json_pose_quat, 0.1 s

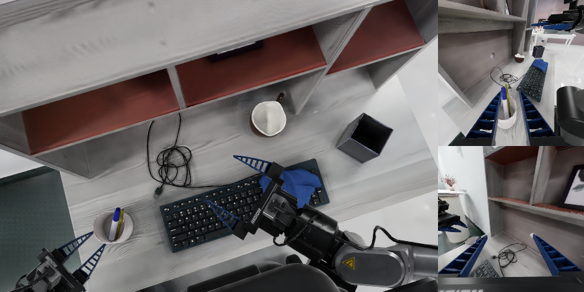R 287 -60 298, 75 65 -9, 66 -75 9, 100. L 258 254 189, 49 -83 -25, -86 -51 0, 35. Camera 200 -18 1065, 21 -7 -98, -30 -95 0
{"right": {"position": [0.287, -0.060, 0.298], "rotation": [0.209, -0.680, -0.289, -0.641], "gripper": 0.100}, "left": {"position": [0.258, 0.254, 0.189], "rotation": [0.304, 0.687, -0.392, 0.531], "gripper": 0.035}}

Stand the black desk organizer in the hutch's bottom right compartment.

{"right": {"gripper": 0.101}, "left": {"position": [0.256, 0.258, 0.196], "rotation": [0.304, 0.687, -0.393, 0.530], "gripper": 0.036}}
